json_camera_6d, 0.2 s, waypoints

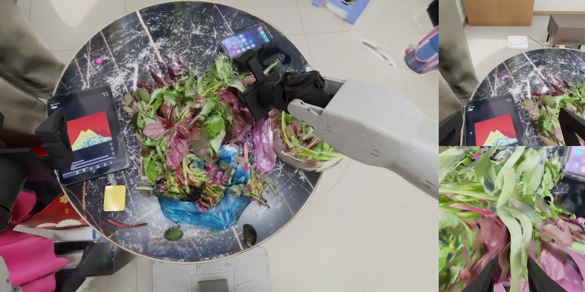R 68 -126 627, -43 -17 89, 73 -64 23, 31. L -281 -42 367, -7 -79 61, 100 -4 7, 89. Camera 651, 7 -27 -96
{"right": {"position": [0.068, -0.126, 0.627], "rotation": [-0.532, -0.746, -0.400, 0.730, -0.644, 0.230], "gripper": 0.031}, "left": {"position": [-0.281, -0.042, 0.367], "rotation": [0.033, -0.609, -0.793, 0.997, -0.036, 0.069], "gripper": 0.089}}

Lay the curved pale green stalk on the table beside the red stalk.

{"right": {"position": [0.067, -0.129, 0.627], "rotation": [-0.535, -0.740, -0.408, 0.727, -0.649, 0.224], "gripper": 0.010}, "left": {"position": [-0.281, -0.042, 0.367], "rotation": [0.033, -0.609, -0.793, 0.997, -0.036, 0.069], "gripper": 0.090}}
